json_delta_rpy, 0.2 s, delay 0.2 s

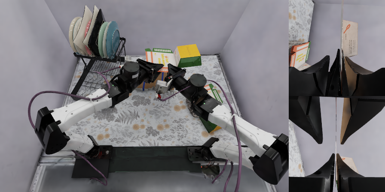R 328 -84 340, 77 64 -1, 12 -12 99, 2. L 322 -42 338, 81 -55 -19, 13 -14 98, 29. Camera -140 6 849, 52 3 -86, 2 -100 -2

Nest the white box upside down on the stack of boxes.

{"right": {"position": {"x": 0.1, "y": 0.0, "z": -0.5}, "grip": 0.00}, "left": {"position": {"x": 0.1, "y": 0.1, "z": 0.4}, "grip": 0.30}}
